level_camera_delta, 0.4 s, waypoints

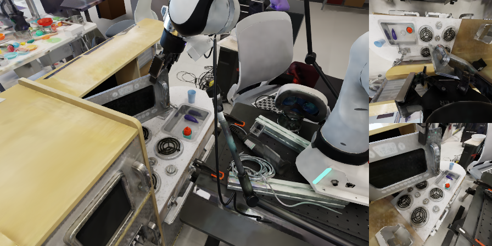R -82 390 624, -37 93 2, -39 -13 -91, 86. Camera 769, 0 69 72, 100 0 0

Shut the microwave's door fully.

R432508568518501507499
